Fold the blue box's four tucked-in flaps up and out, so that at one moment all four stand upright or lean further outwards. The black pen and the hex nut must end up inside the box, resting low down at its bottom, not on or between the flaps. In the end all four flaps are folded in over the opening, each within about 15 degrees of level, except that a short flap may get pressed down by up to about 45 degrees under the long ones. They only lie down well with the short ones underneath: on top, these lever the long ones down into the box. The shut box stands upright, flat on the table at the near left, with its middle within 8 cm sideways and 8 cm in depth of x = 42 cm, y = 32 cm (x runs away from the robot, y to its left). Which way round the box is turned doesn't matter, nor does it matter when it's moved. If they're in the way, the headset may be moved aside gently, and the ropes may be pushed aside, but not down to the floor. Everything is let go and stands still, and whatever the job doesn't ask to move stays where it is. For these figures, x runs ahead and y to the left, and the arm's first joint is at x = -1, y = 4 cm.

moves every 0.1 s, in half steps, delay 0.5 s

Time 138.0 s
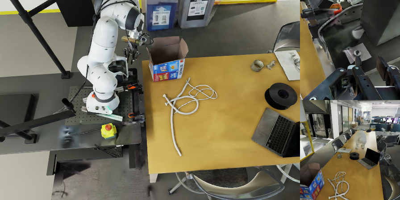C563 R463792476476571434406500534032e466653443

R509510505496498495500
R506506502
R504502501
hold
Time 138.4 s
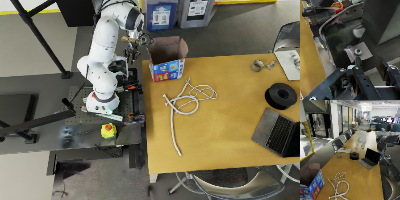C563 R464793476478571433405502533032e466654444

hold
hold
hold
hold
